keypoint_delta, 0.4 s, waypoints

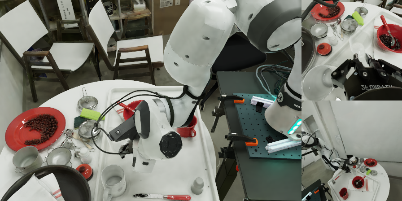R -94 784 522, -44 76 49, 73 -2 68, 27. Camera 875, 0 71 70, 100 0 0

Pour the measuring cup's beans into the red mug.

R506507500522504515483505479
